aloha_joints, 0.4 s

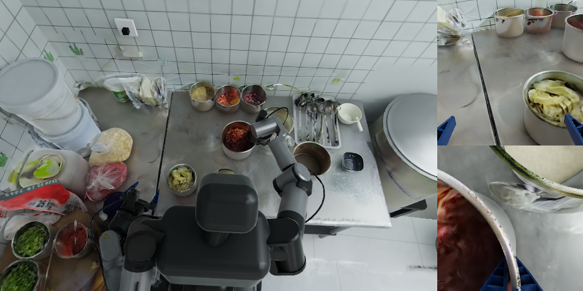R joints -66 -32 38 -51 -51 76 -46, 550 -180 98, 24 6 -97, -32 -94 -14, 5. L joints 53 14 26 -133 -69 -42 -8, 239 319 203, 92 -26 -30, -28 -96 -2, 101. Camera -102 -18 1311, 46 2 -89, 5 -100 0
[0.932, 0.236, 0.462, -2.325, -1.204, -0.739, -0.134, 1.00, -1.151, -0.559, 0.663, -0.892, -0.897, 1.322, -0.800, 0.05]

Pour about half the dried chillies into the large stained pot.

[0.932, 0.236, 0.462, -2.325, -1.204, -0.739, -0.134, 1.00, -1.161, -0.580, 0.655, -0.931, -0.906, 1.363, -0.785, 0.00]
